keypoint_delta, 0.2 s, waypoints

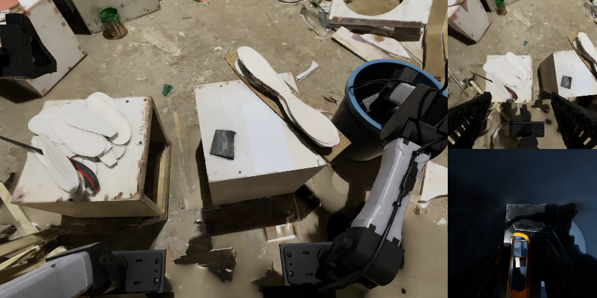R 578 748 465, 30 91 27, 37 15 -91, 53. L -276 238 220, -1 88 47, 100 -2 5, 94. Camera 545, 1 92 39, 100 -2 0

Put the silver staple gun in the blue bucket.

R494526491508513452477499527 L500500500
